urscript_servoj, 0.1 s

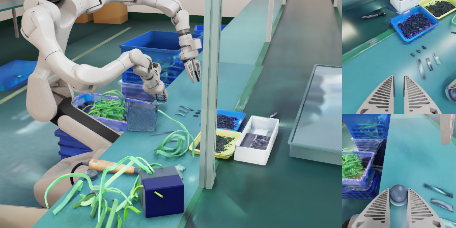R joints -27 -19 -67 -105 28 -56 29, 394 248 54, 3 69 -72, 100 -5 -1, 45. L joints -42 82 124 -100 -63 48 -31, 546 383 126, 33 -25 -91, -61 -80 0, 25. Camera 1036 -1714 820, -27 88 -38, 96 29 0
servoj([-0.4649, -0.3295, -1.1670, -1.8273, 0.4804, -0.9782, 0.5031]) # right
rq_move(159) # right
servoj([-0.7389, 1.4396, 2.1590, -1.7471, -1.0972, 0.8448, -0.5323]) # left
rq_move(202) # left

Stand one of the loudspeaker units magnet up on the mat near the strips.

servoj([-0.4634, -0.2913, -1.2150, -1.7411, 0.4467, -0.9029, 0.5120]) # right
rq_move(172) # right
rq_move(200) # left
